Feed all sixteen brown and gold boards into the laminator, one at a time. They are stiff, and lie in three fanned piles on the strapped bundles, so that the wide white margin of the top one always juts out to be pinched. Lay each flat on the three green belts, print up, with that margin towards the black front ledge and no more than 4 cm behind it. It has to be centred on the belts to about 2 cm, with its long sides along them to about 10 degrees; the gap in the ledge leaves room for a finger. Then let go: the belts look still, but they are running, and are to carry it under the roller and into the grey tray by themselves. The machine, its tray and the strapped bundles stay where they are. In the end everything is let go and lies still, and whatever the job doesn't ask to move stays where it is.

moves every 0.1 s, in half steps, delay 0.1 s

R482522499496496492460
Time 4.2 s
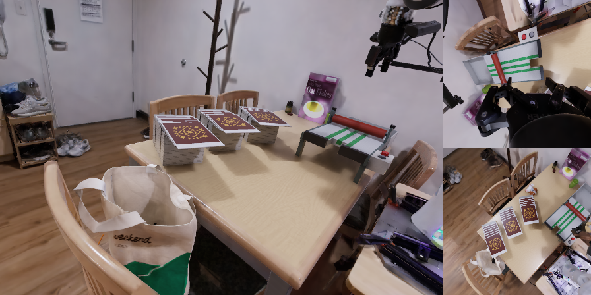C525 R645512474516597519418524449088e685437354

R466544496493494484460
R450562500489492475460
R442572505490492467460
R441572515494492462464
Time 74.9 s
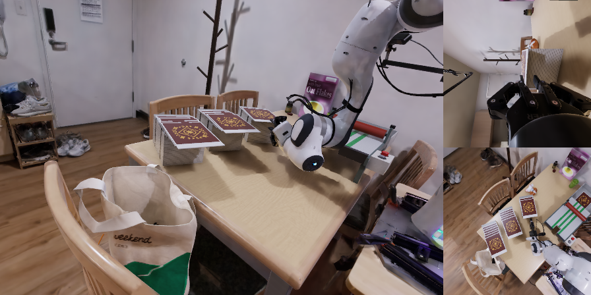C525 R568578499481500598501600500032e615465408

R502498498
R504498498
R504500498
hold
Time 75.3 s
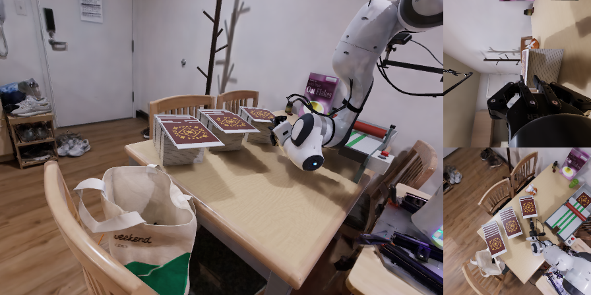C525 R568578499481500598501600500032e615465408

hold
hold
hold
R497498518
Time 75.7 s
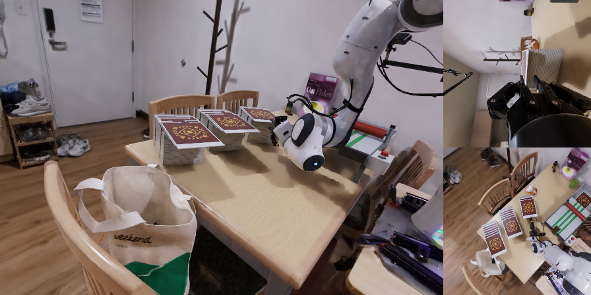C525 R568578499481500598501600500032e615465408

R492498536
R490498548
R483502555
R484508543
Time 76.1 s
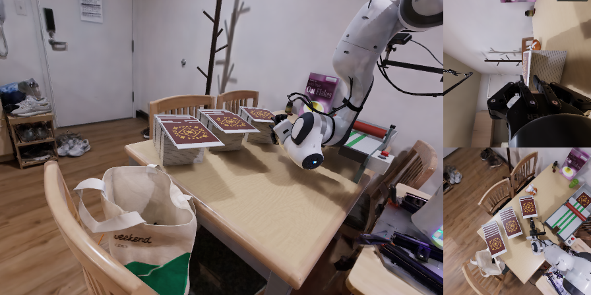C525 R569576502481499598501600501032e615465409

R484514531
R487518521
R485520515
R487520513
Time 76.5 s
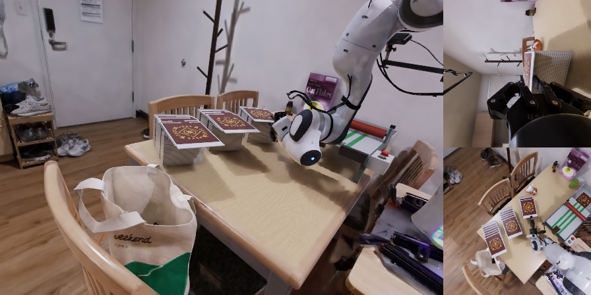C525 R568575505481499598500600501032e616465410

R487520513
R489518513498498498469
R493514512498500498469
R496508508500500498472
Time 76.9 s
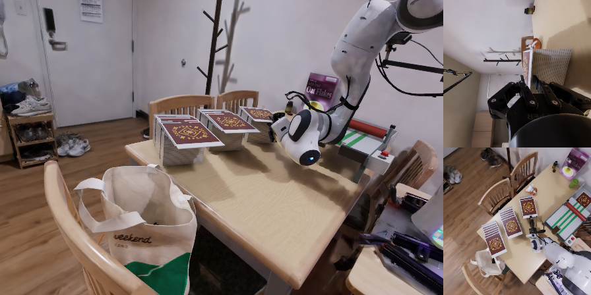C525 R567577506481500598500600500024e615466410

R496502502500500498481
R496500498500500500490
R498498496
R500498496
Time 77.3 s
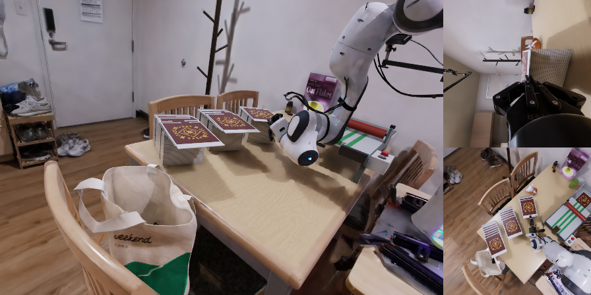C525 R567578507481500598501600500004e615467411

R500498496
R500498496
R502498496
R502498496
